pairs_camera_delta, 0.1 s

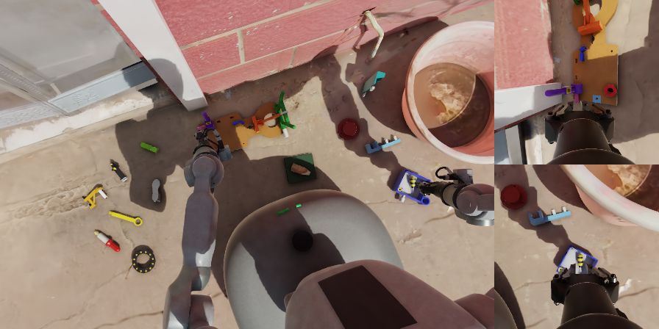R 617 69 1065, 5 -10 99, 100 -5 -6, 25. L -159 -114 1083, -16 -46 87, 25 84 48, 18. Camera 1142, 0 -5 -100

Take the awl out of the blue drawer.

R: position x=+1 y=-6 z=+21 rotation rx=+0.0 ry=+0.9 rz=-1.5 grip=-1 | L: grip=-1
